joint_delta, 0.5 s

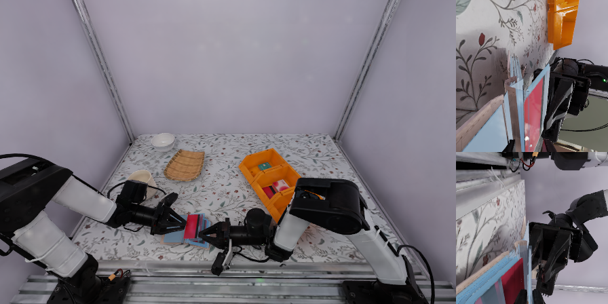R joints 67 134 50 79 -21 -91, 144 102 63, 4 100 -9, 1 9 100, 3. L joints -19 92 17 23 66 -44, 178 174 66, -6 -95 -32, 0 -32 95, 21. Camera -169 8 666, 77 2 -64, 2 -100 -1

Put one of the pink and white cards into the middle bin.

R499500502503500499497 L472527492592475439501
